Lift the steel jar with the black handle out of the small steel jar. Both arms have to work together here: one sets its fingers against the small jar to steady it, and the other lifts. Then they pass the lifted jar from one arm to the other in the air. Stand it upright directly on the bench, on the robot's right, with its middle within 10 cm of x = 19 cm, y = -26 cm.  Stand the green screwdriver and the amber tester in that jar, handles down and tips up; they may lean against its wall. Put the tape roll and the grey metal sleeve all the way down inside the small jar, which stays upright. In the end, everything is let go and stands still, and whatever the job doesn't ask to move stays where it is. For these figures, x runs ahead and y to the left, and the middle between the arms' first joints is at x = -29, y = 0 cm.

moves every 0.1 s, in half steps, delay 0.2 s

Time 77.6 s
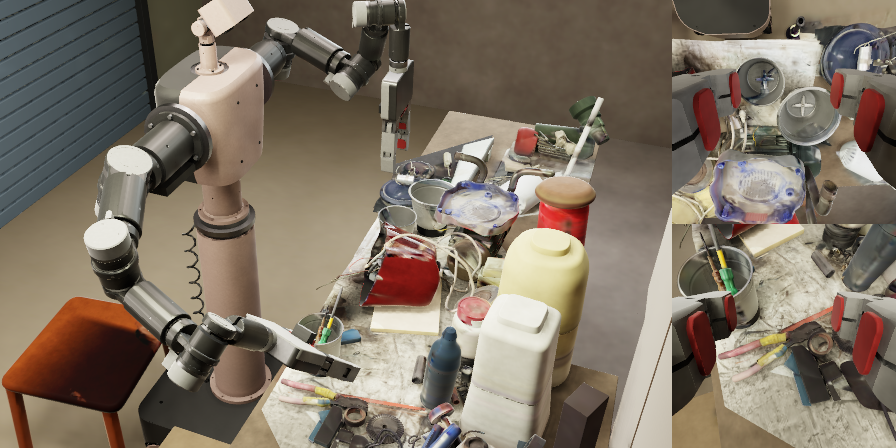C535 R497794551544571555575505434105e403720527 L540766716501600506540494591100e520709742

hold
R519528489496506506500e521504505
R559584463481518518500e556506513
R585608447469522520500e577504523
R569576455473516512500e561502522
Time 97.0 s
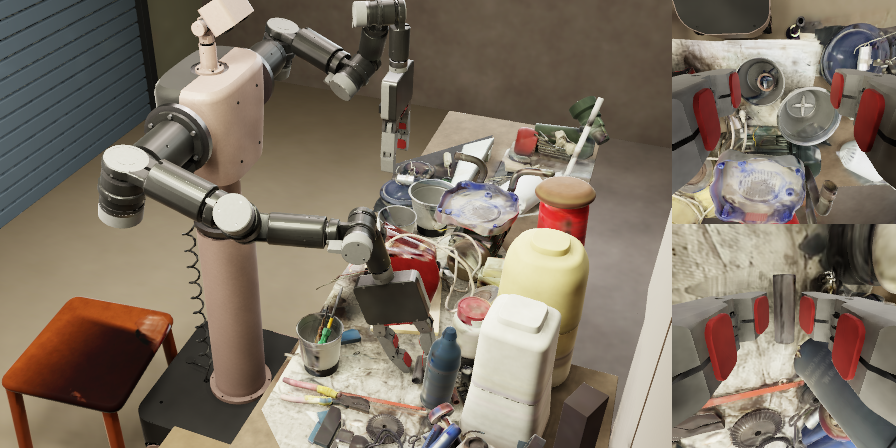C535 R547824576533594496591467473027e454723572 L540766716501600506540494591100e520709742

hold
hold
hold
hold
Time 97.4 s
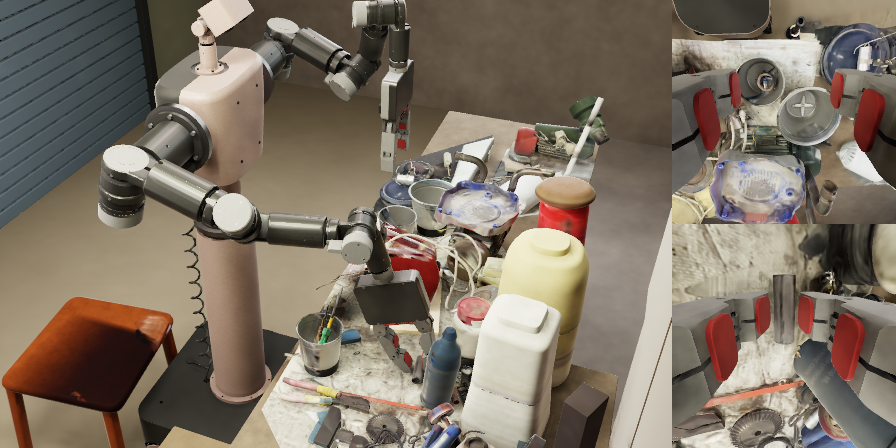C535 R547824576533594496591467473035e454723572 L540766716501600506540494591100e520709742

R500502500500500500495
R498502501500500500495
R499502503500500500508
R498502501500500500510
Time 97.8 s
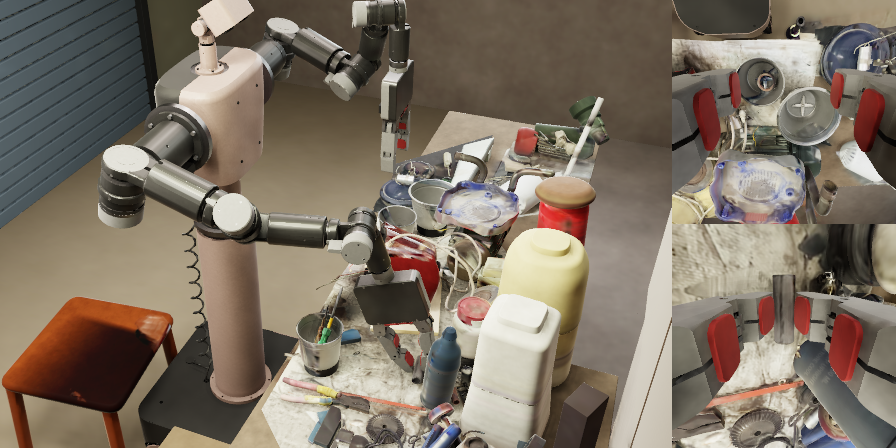C535 R547824576533594496591467473026e454723572 L540766716501600506540494591100e520709742

R486502503501502502500
R478504504500504506500
R476506505501504508500e505492509
R476502509503504508500
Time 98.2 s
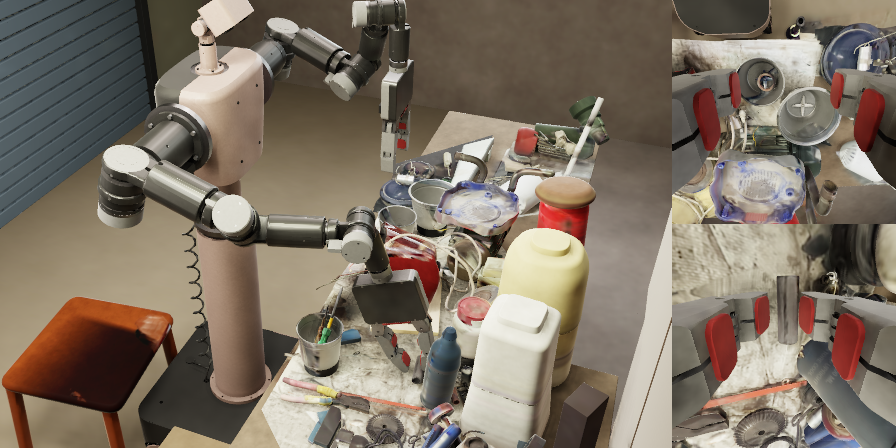C535 R545825576530595496591470472035e454723571 L540766716501600506540494591100e520709742

R475502507503504508500
R474504505503506508500
R473504508503506509500
R473504508503504509500
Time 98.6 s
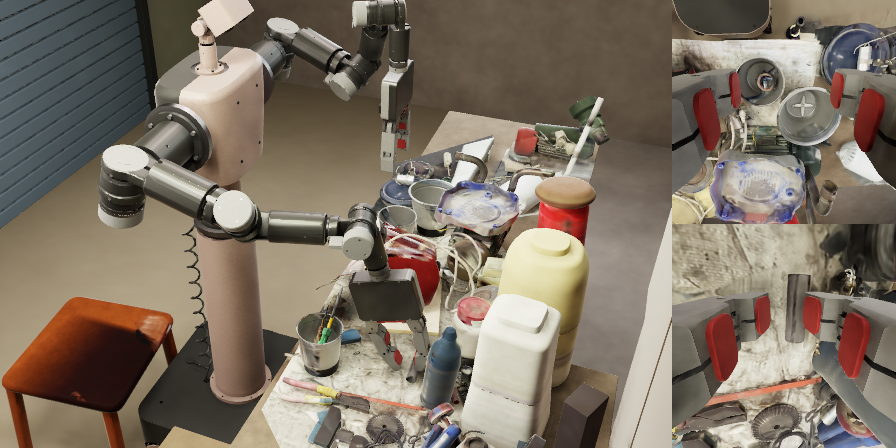C535 R540825578525597497591475468037e454722573 L540766716501600506540494591100e520709742

R500500500500500500500
R500500500500500500500
R490506497500502506500
R504500499
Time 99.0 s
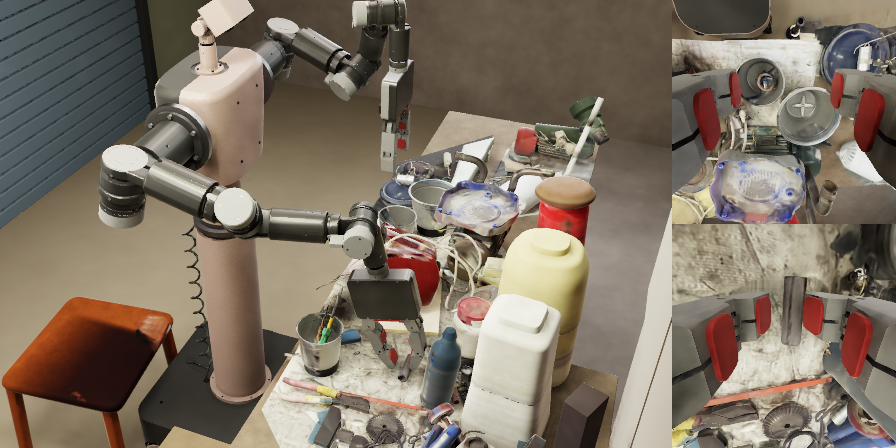C535 R538825578522597497592478467036e455720574 L540766716501600506540494591100e520709742

R500500504e501498504
hold
hold
hold
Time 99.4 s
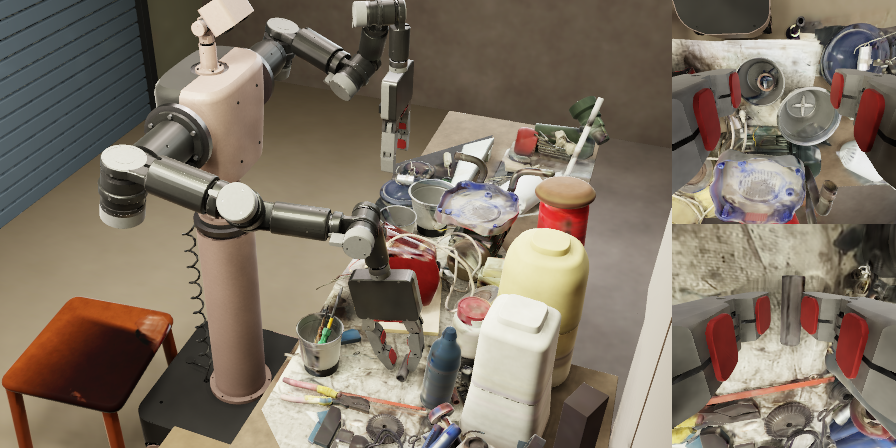C535 R538825578522598497592478467035e456719576 L540766716501600506540494591100e520709742

hold
hold
hold
hold
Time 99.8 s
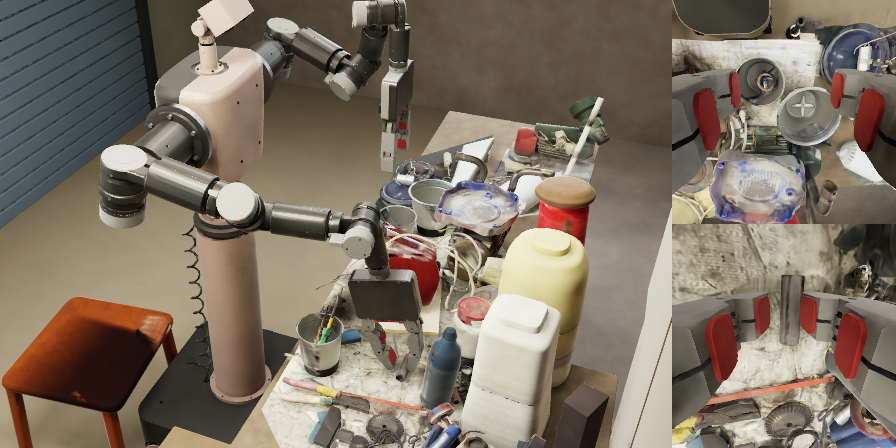C535 R538825578522598497592478467035e456719576 L540766716501600506540494591100e520709742

hold
hold
hold
hold
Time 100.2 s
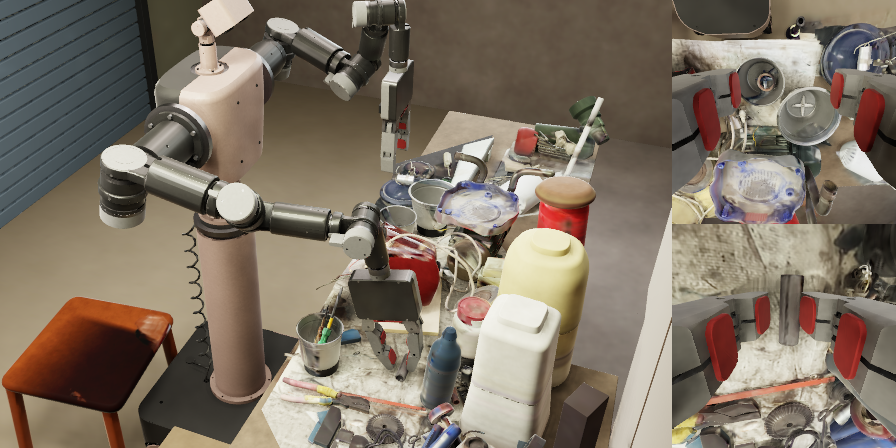C535 R538825578522598497592478467036e456719576 L540766716501600506540494591100e520709742

hold
hold
hold
hold
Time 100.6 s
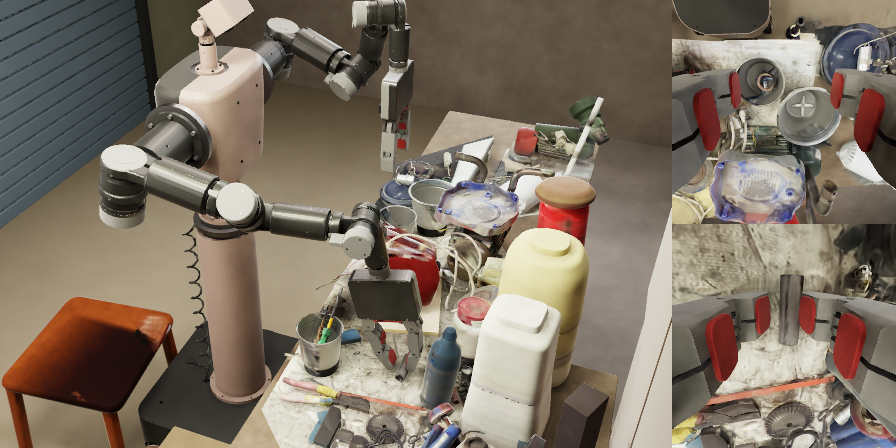C535 R538825578522598497592478467036e456719576 L540766716501600506540494591100e520709742

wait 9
R498498505504506499500
R495496508506514498500
R492500503502512499500
R494502500501506502500
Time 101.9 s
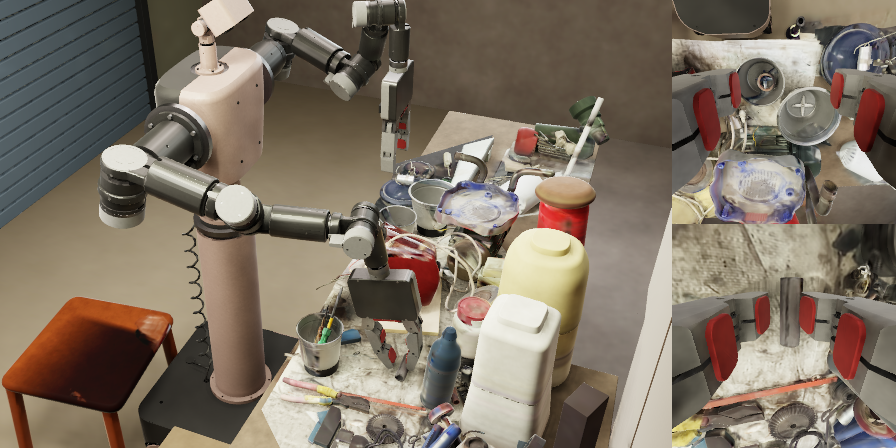C535 R537825579523597498590478461036e455720575 L540766716501600506540494591100e520709742

R487500505504508505500
R476500511505512507500
R486502507501506504500
R488502507504506505500
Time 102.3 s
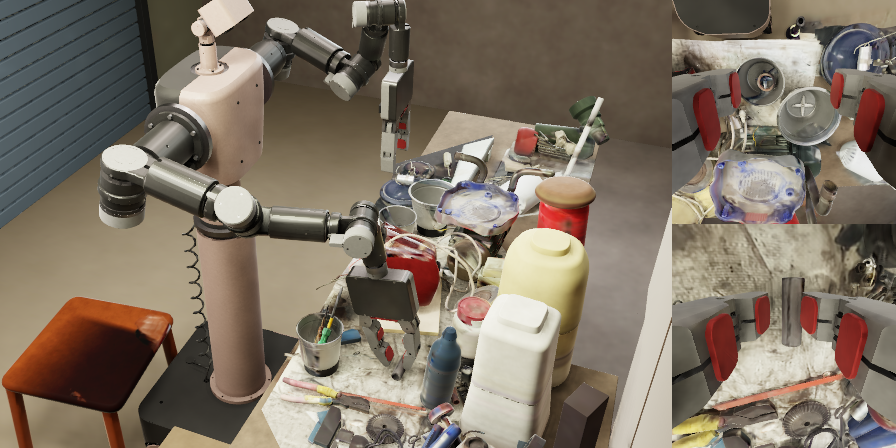C535 R534825580520598498587482454036e455720574 L540766716501600506540494591100e520709742

R478502510507510508500
R486500509504506505500
R489500506503516503500
R486502509508530504500
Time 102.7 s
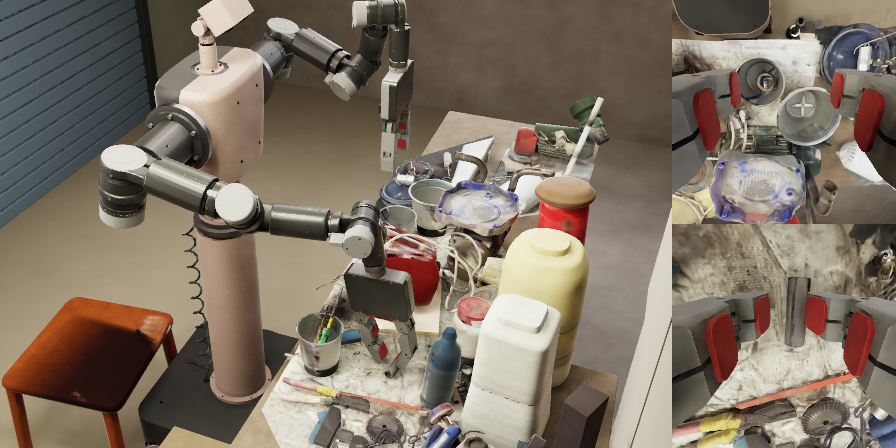C535 R531825582516599501584487448036e456719575 L540766716501600506540494591100e520709742

R487502511508532505500
R486502509508532505500
R494500507504518500500e497508491
R494502507503518503500
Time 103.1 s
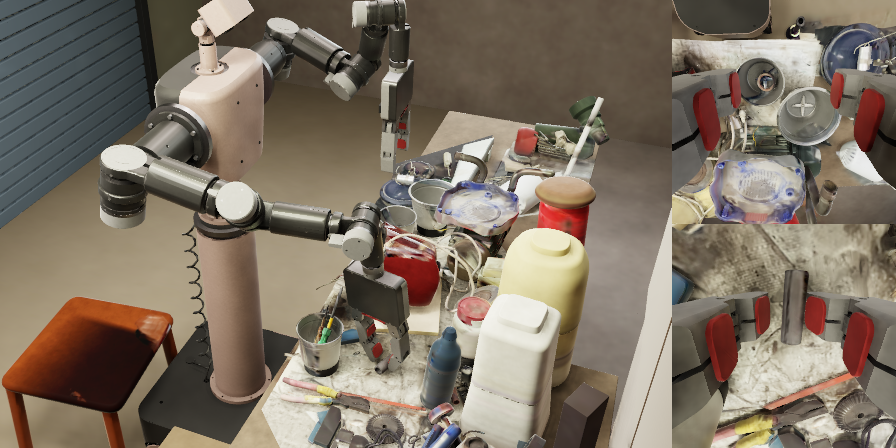C535 R528826584512599503570494429036e456718576 L540766716501600506540494591100e520709742

R489502506504526505500
R490500508503520503500e501500504
R495500508503516503500
R495500508503520503500
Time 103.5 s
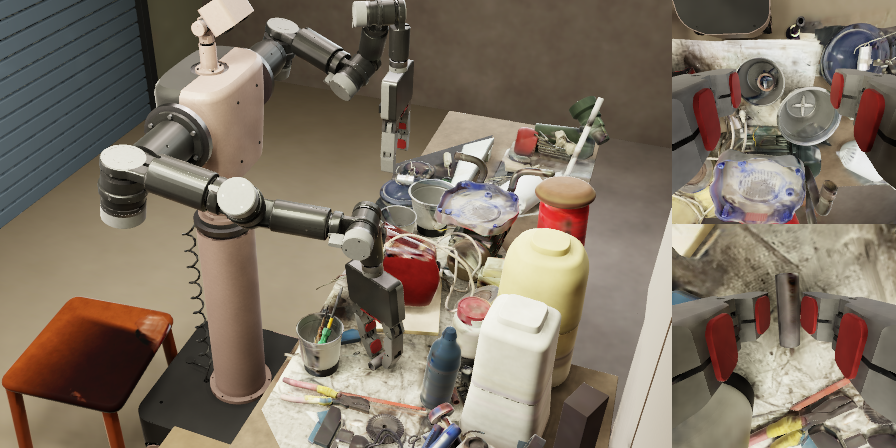C535 R527826585511599504560497420036e456717577 L540766716501600506540494591100e520709742

R494502507503522503500e499512496
R496500506501512502500e499514492
R498500505501512502500
R498500505503516501500
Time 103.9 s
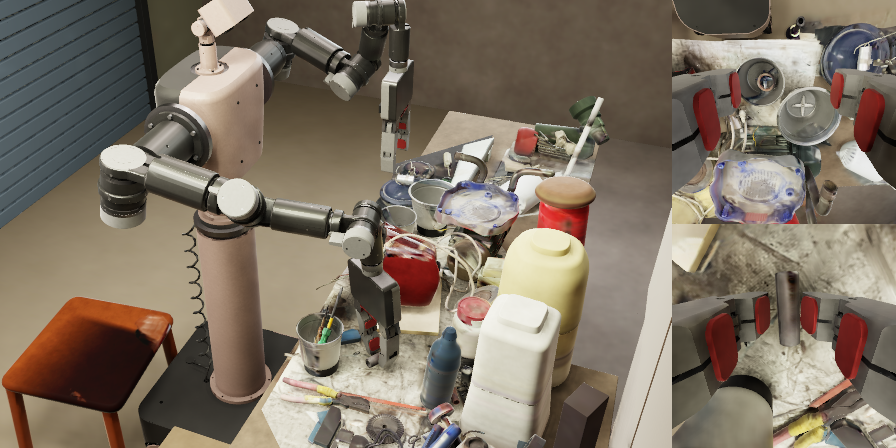C535 R525826586509599504549499413036e456717578 L540766716501600506540494591100e520709742

R496500508503516501500e497508491
R496502508500514500500
R497502503500508500500
R499500503500508500500e502490506
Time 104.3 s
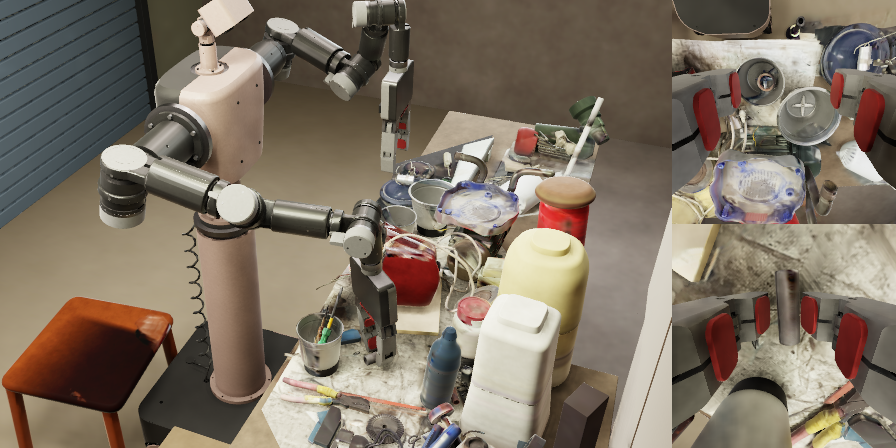C535 R525826588509599504538501407036e456718577 L540766716501600506540494591100e520709742

R499500503501514502500e502484512
R499500498499514503500
R499500509501514502500
R498498507498512501500
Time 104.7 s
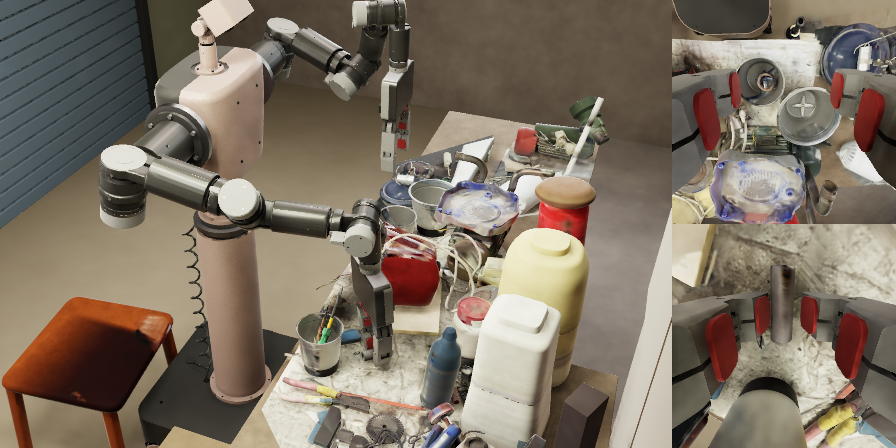C535 R524827588508600504528502404036e456718578 L540766716501600506540494591100e520709742

R501500504
R503502503
R503502503
R504502500502500499500
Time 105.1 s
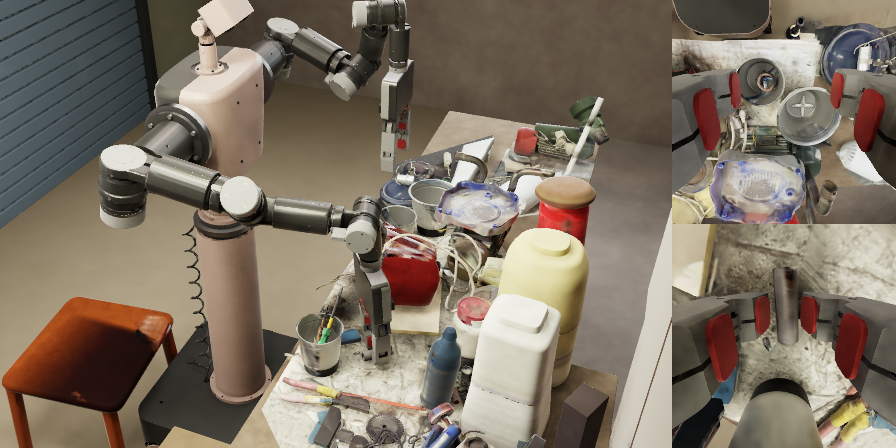C535 R524827589507600503524501403036e457717580 L540766716501600506540494591100e520709742

R503502501502500499495e498508490
R500502500500500500495e497510491
R501502504
hold
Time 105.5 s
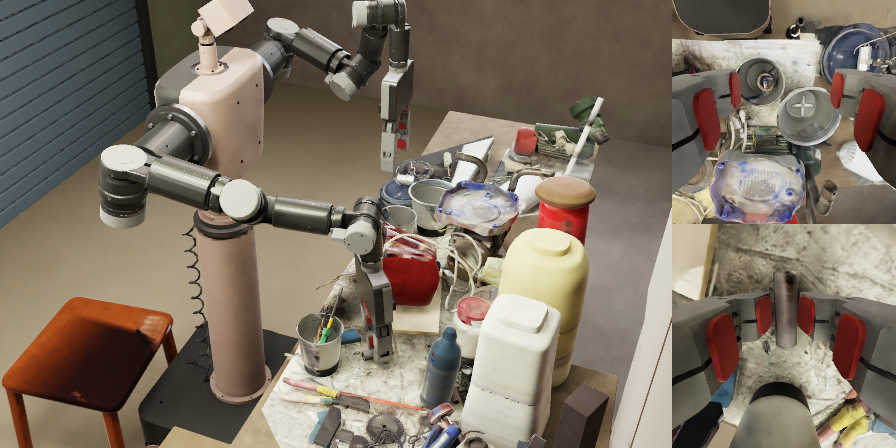C535 R525827589508600503524501403030e457717580 L540766716501600506540494591100e520709742

R500500500500498500495
R500500500500498500495
R500502500
hold
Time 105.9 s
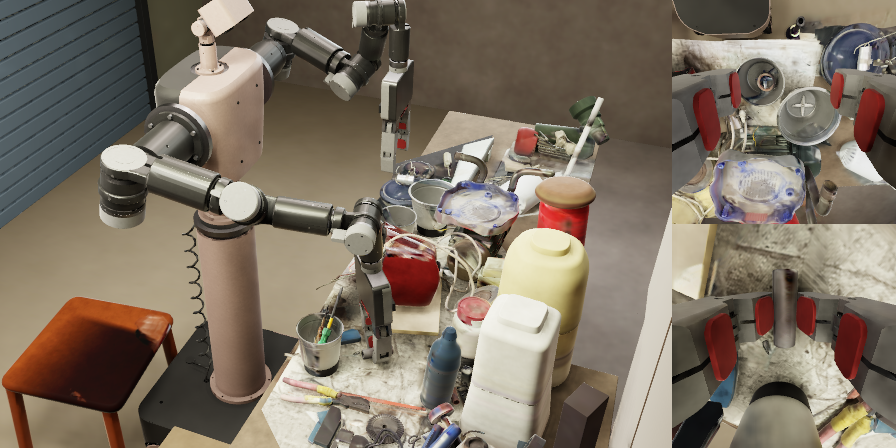C535 R525827589508600503524501403024e457718580 L540766716501600506540494591100e520709742

hold
hold
hold
hold
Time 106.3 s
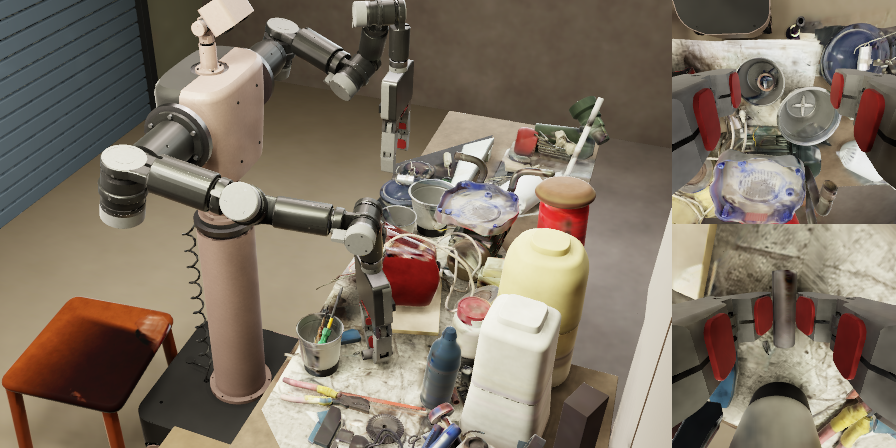C535 R525827589508600503524501403024e457718580 L540766716501600506540494591100e520709742

R500494500e495508487
R500484500e497506486
R502478499
R500474500
R501484497
R502484499
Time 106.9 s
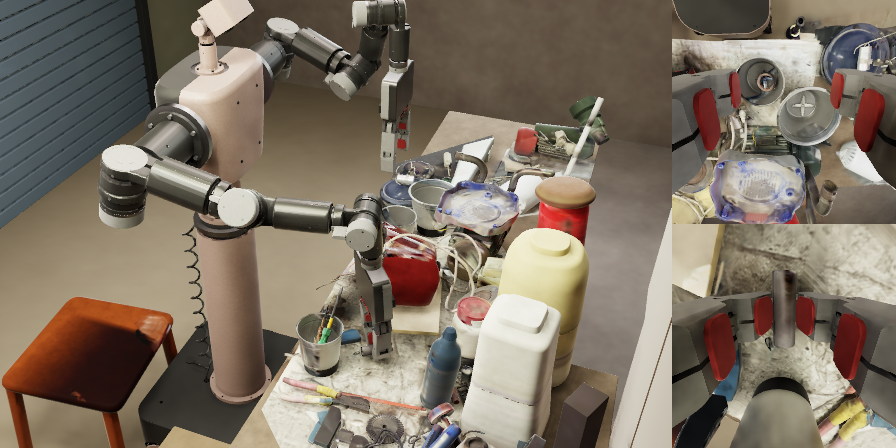C535 R524824589508600503525501403024e457718579 L540766716501600506540494591100e520709742

R500476500
R502476499
R502478499
R500474500
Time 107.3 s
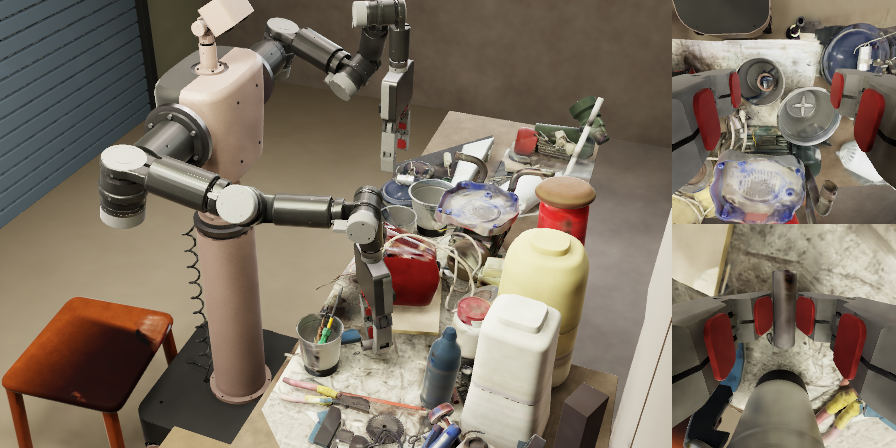C535 R525819589508600503525501403024e457716578 L540766716501600506540494591100e520709742

R500478500
R502490499
hold
hold
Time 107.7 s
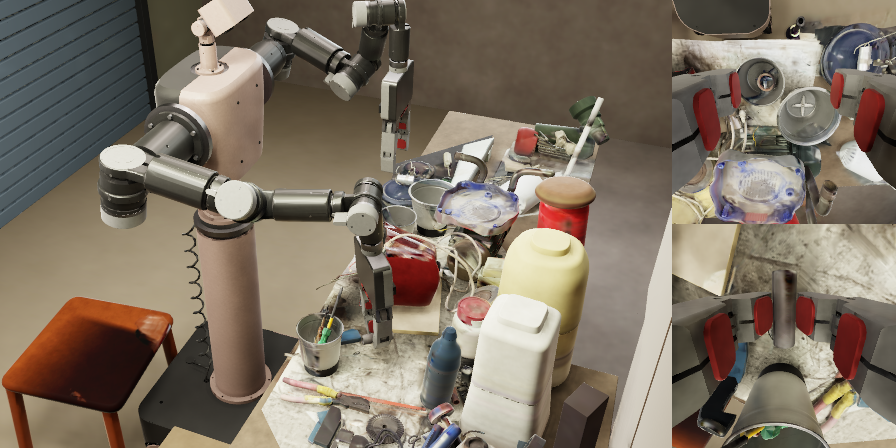C535 R524815589508600503525501403024e457715578 L540766716501600506540494591100e520709742

hold
R504498499499500498500e497508492
R516490496498498494500e497508491
R532478495496494489500e497502491
R545466494494490485500e496500489
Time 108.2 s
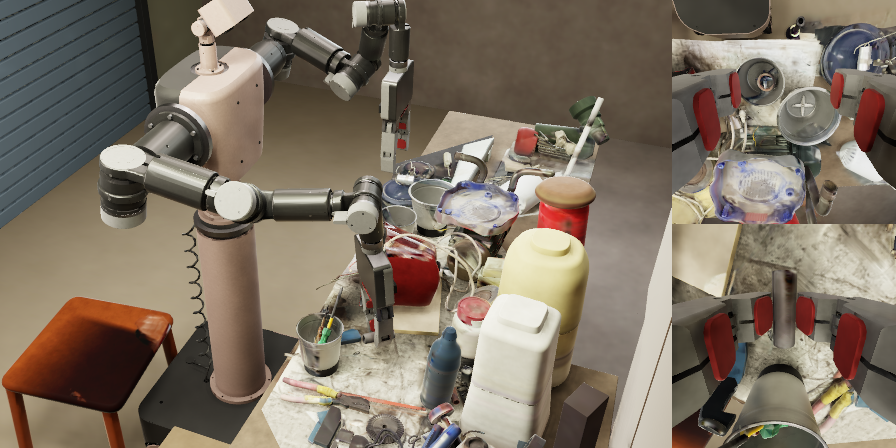C535 R526814589510599503525500403024e457715577 L540766716501600506540494591100e520709742

R554454491491486482500e498502488
R562444494489482476500e496502484
R568434498488480473500e494504479
R569424502485478471500e494502483
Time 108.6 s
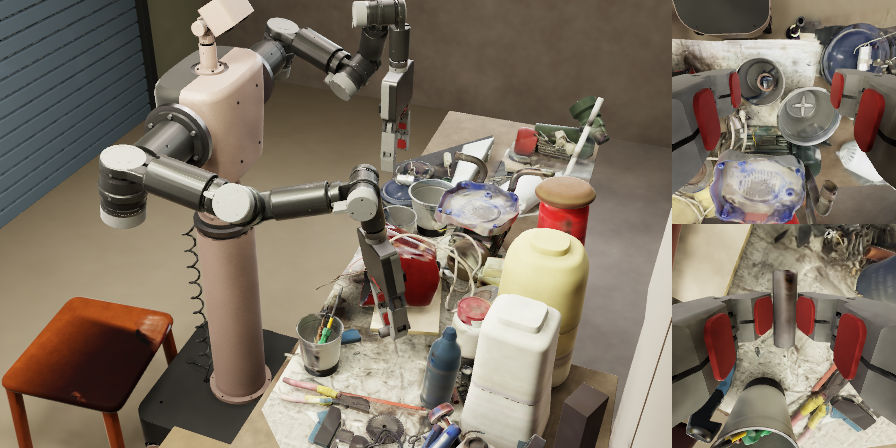C535 R537805588524597498535490407024e456716575 L540766716501600506540494591100e520709742

R565416510485476471500e494502483
R560408518483472470500e492502479
R552404526481472466500e491502476
R542404533481470466500e490504474
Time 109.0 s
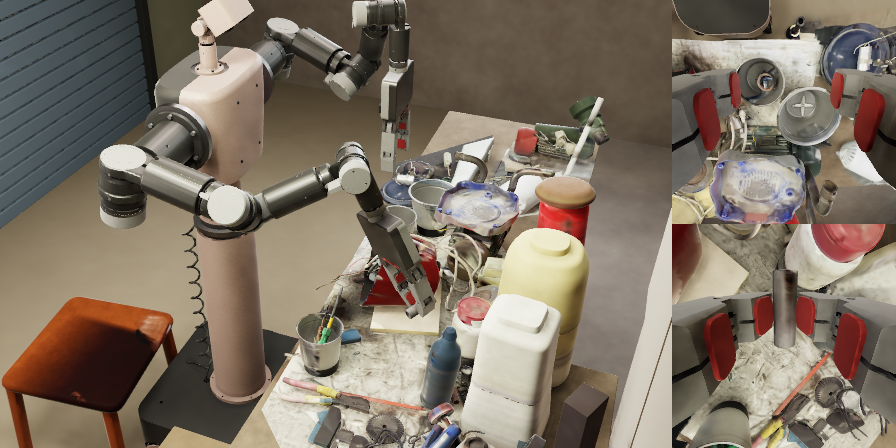C535 R552787590546589494547470417024e454716571 L540766716501600506540494591100e520709742

R530406542480470469500e490504478
R518410549480470469500e491502480
R506412557480468469500e490502478
R494422558480470473500e491502480
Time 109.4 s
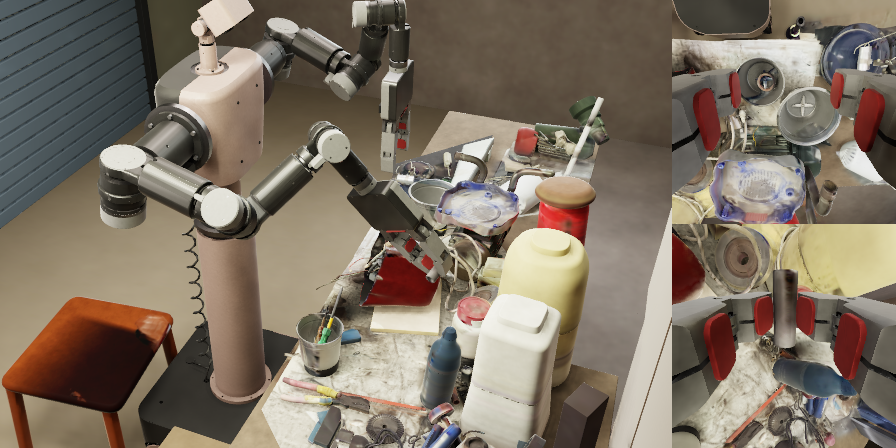C535 R559765599568573495554446435024e452717566 L540766716501600506540494591100e520709742

R484430561480470473500e491500482
R476440562480470475500e489502481
R469450560482472479500e489502483
R466458557484474480500e490502484
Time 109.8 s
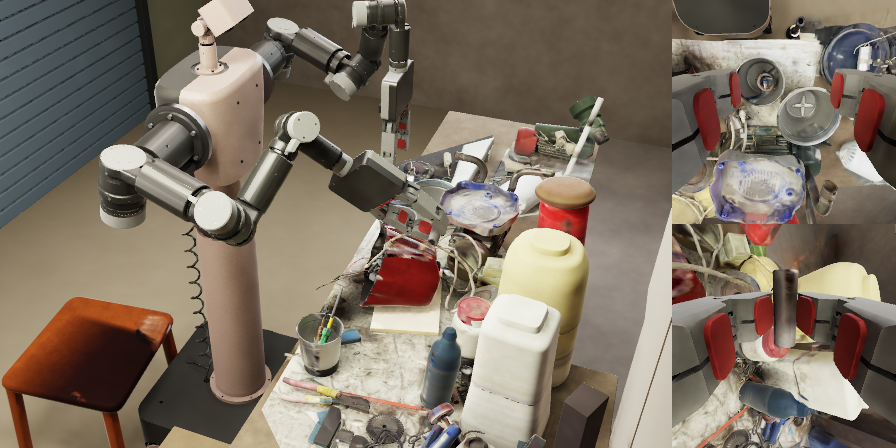C535 R556750613581558503553427457024e450717561 L540766716501600506540494591100e520709742

R464466552485478482500e490502484
R467476542488482485500e494500489
R472482534491484488500e494502489
R479490523493490492500e495500493
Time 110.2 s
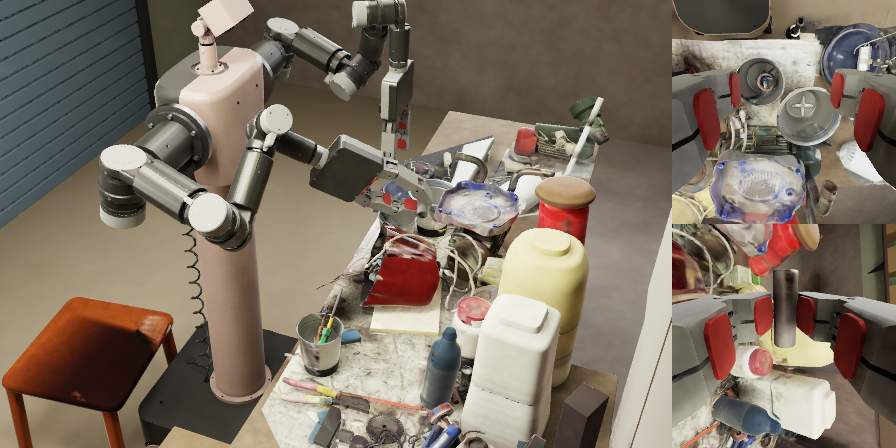C535 R548742625587547512548416476024e448718558 L540766716501600506540494591100e520709742

R488494513496494495500e499498498
R495498504e499500498
hold
hold
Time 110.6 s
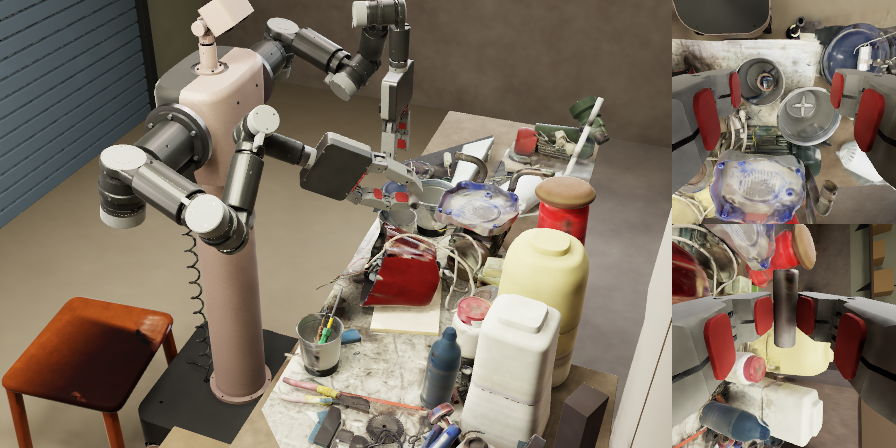C535 R545741627588544515547414480024e448718557 L540766716501600506540494591100e520709742

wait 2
R505506513505500502500e506504511
R515524548520502508500e515526529
R525550591537502514500e522554554
R529578626551504522500e519578576
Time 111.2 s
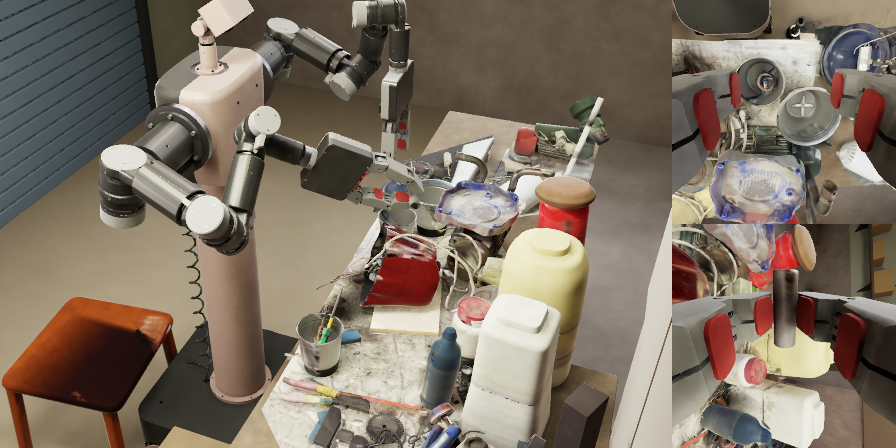C535 R547743631587545517548416475024e449722561 L540766716501600506540494591100e520709742

R527600648560508529500e512592596
R515616663564512534500e498598611
R498626669561514539500e485592621
R481622667557514539500e470578622
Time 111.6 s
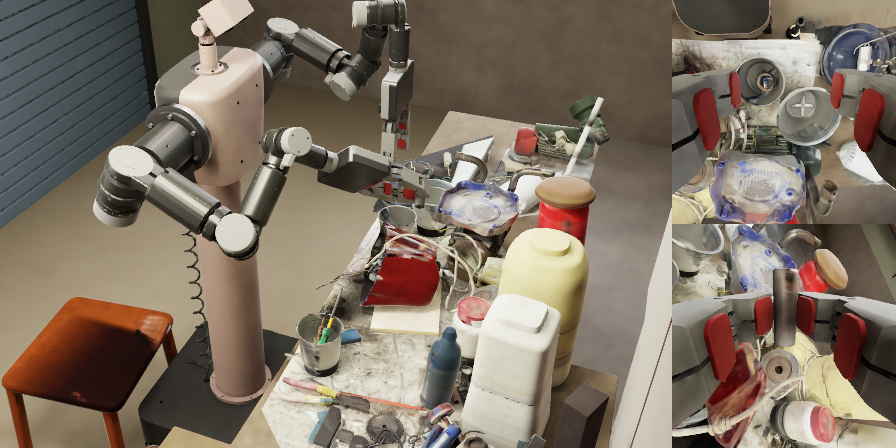C535 R553766666578552535560452436024e449740582 L540766716501600506540494591100e520709742

R464618656551514539500e460564611
R453598639540512534500e459544598
R458568605529508526500e467526572
R470540564517504517500e479514542
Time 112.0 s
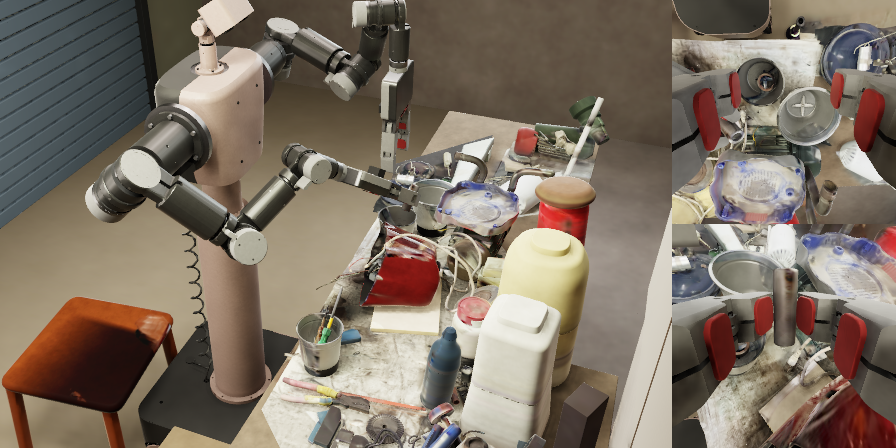C535 R547786695569556545560490421024e445751600 L540766716501600506540494591100e520709742

R487516524507502506500e491504516
R498502505
hold
hold
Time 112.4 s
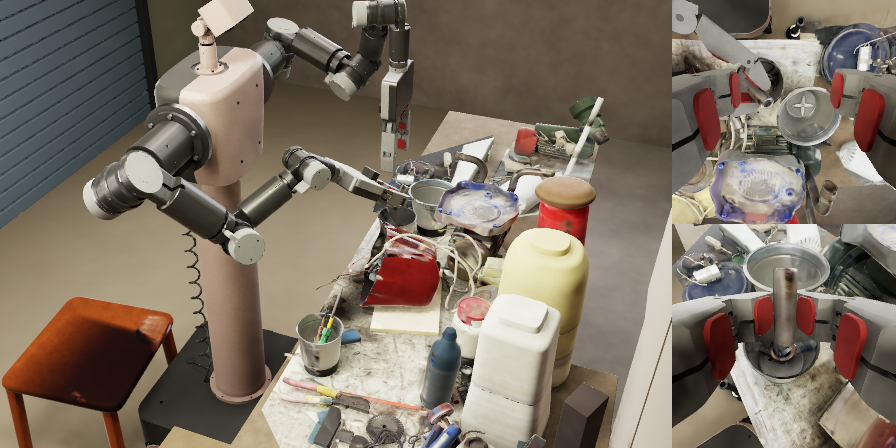C535 R544791703566557548559500419024e441754608 L540766716501600506540494591100e520709742

hold
R500512500
R500524500
R497520499
R497520499
R498524501
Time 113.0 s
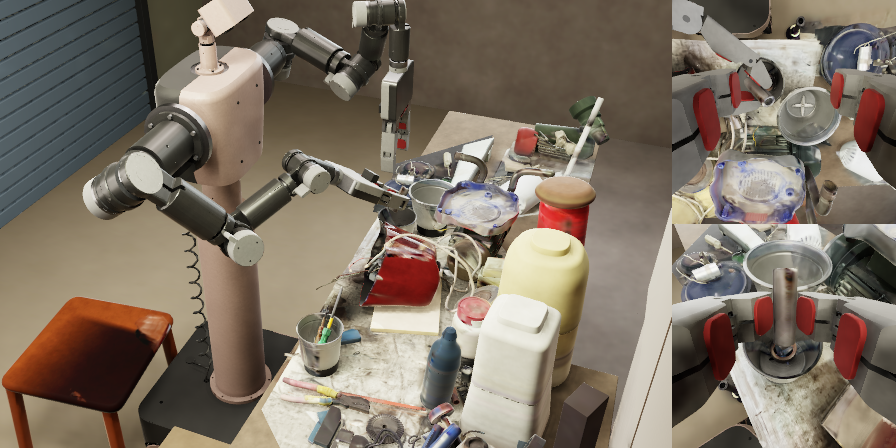C535 R544794703566557548559500419024e440755608 L540766716501600506540494591100e520709742

R498516501e503498490
R500516500e505496490
R502522499
R500522500
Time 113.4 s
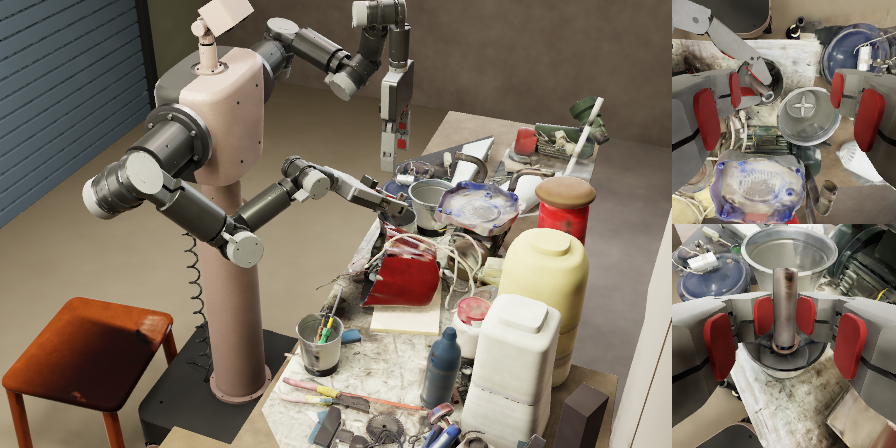C535 R544798703566557548559500419024e440756607 L540766716501600506540494591100e520709742

R500520500
R500518500
R498516501
R498508501
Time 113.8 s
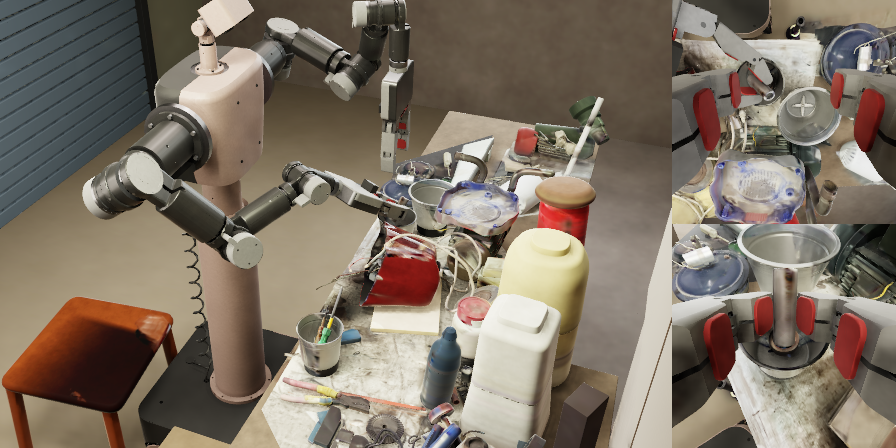C535 R544802703566557548559500419024e439757606 L540766716501600506540494591100e520709742

hold
R500498500500500500506
R500496500500500500506e508492493
R500496500e510492492
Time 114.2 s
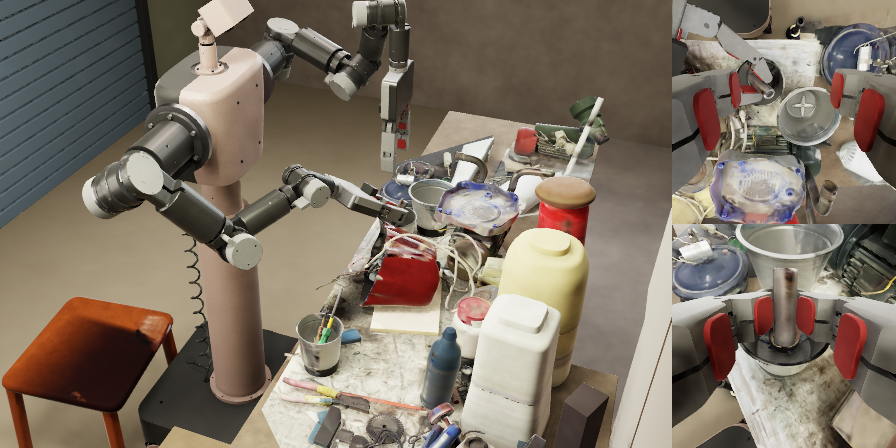C535 R543803703566557548559500419029e439757606 L540766716501600506540494591100e520709742

R501496497
R499486496
R497476497
R497474497
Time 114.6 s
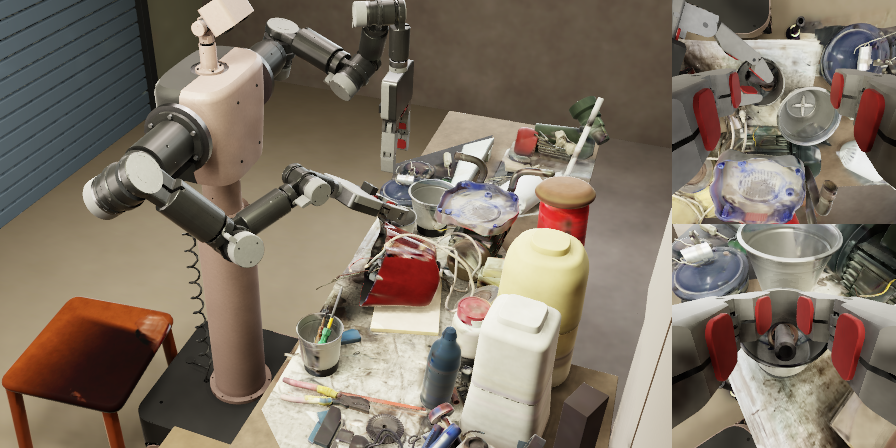C535 R543801703566557548559500419029e440756605 L540766716501600506540494591100e520709742

R495474498500500500519
R497472497500500500520
R497474497502500499505
R497474497500500500529
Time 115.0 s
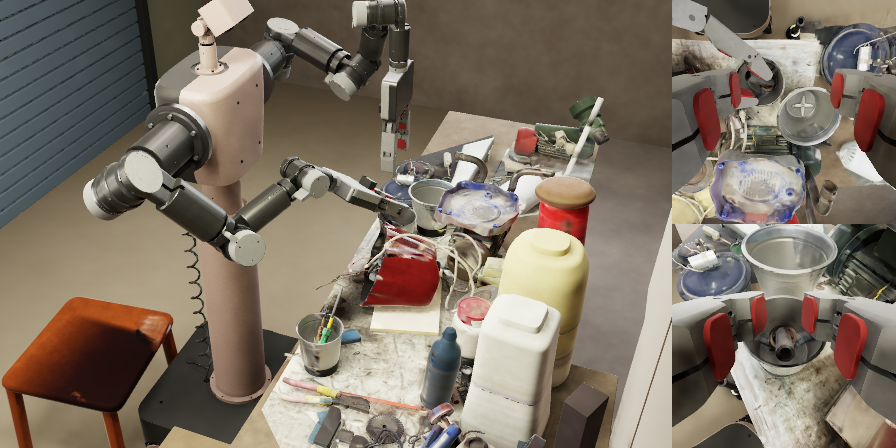C535 R542795702566557548559500419047e442755604 L540766716501600506540494591100e520709742

R496474495500500500531e514486493
R495474498500500500509
R497474497500500500528
R497472497500500500528
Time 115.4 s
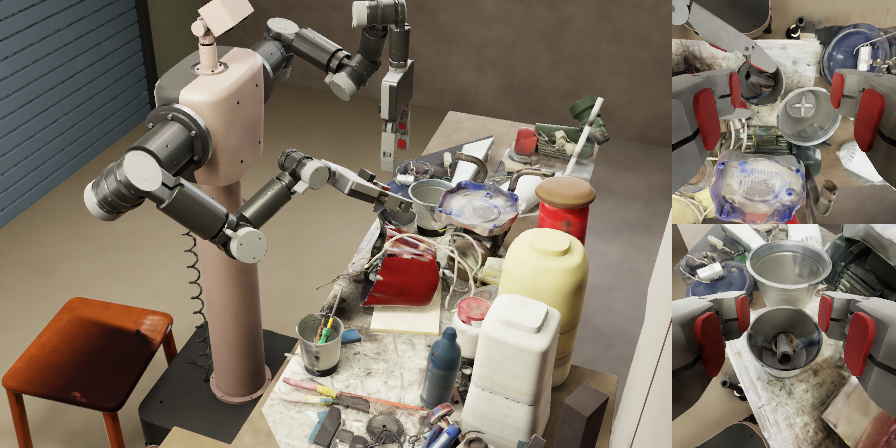C535 R541790702566557548559500419086e443753603 L540766716501600506540494591100e520709742

R497476497500500500509
R499488498
hold
hold
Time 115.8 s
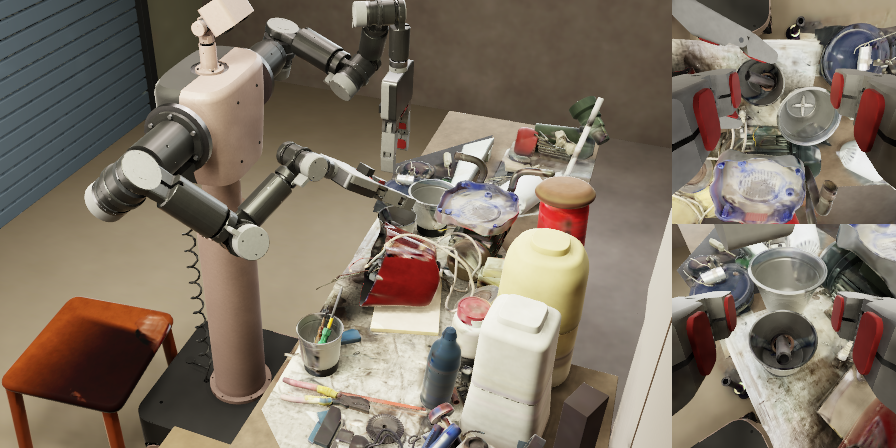C535 R540786701566557549559500419106e444752603 L540766716501600506540494591100e520709742

hold
hold
hold
hold
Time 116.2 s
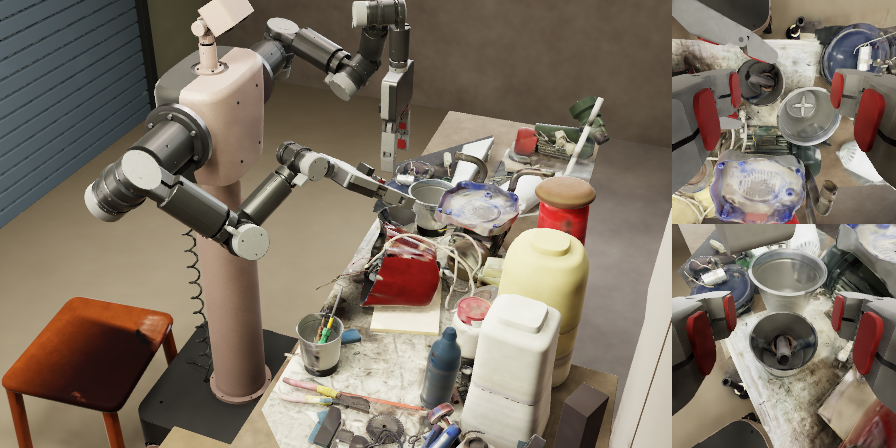C535 R540786701566557549559500419106e444751603 L540766716501600506540494591100e520709742

hold
hold
hold
hold
